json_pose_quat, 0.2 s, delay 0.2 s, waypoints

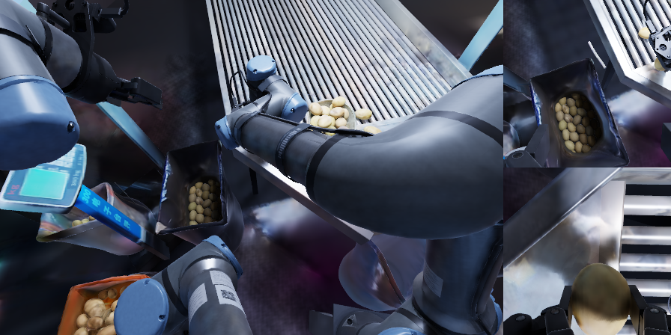R 567 84 59, 0 0 -100, 93 37 0, 46. L 370 306 418, 46 -2 -89, -1 -100 2, 87. Camera 67 -1 755, 47 14 -87, 16 -98 -7
{"right": {"position": [0.567, 0.084, 0.059], "rotation": [0.002, 0.559, 0.829, 0.000], "gripper": 0.046}, "left": {"position": [0.370, 0.306, 0.418], "rotation": [0.011, 0.971, 0.000, 0.238], "gripper": 0.087}}

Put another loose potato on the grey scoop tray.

{"right": {"position": [0.664, 0.018, 0.089], "rotation": [-0.001, 0.561, 0.828, -0.002], "gripper": 0.005}, "left": {"gripper": 0.088}}
